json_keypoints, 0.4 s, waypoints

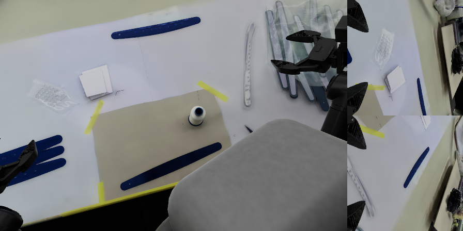R 432 -376 194, 66 46 -59, 61 -79 7, 92. L 385 454 216, 77 -28 -58, -37 -93 -4, 92. Camera 155 63 860, 24 -8 -97, -30 -95 0
{"right": {"points": [352.0, -430.3, 265.5, 397.8, -331.1, 190.5, 465.8, -420.2, 198.2]}, "left": {"points": [293.3, 488.1, 285.1, 364.4, 402.2, 213.5, 406.0, 506.5, 217.8]}}

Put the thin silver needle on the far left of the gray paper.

{"right": {"points": [443.9, -313.5, 266.7, 449.5, -216.9, 176.2, 548.8, -261.1, 204.8]}}
